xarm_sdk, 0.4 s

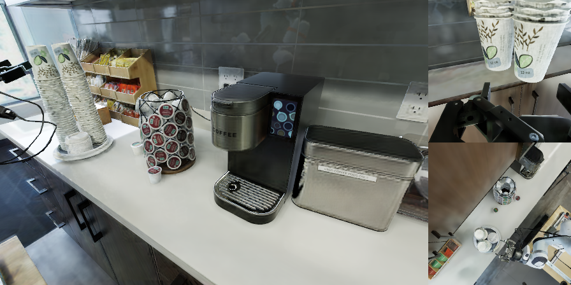R 370 407 383, 91 32 26, -34 94 4, 88. Camera 171 -542 462, 70 54 -47, 60 -80 -3
arm.set_servo_cartesian([369.9, 407.5, 383.4, 9.4, 74.7, 28.9])
arm.set_gripper_position(850)

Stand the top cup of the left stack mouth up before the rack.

arm.set_servo_cartesian([359.4, 428.8, 387.5, 11.7, 73.9, 36.1])
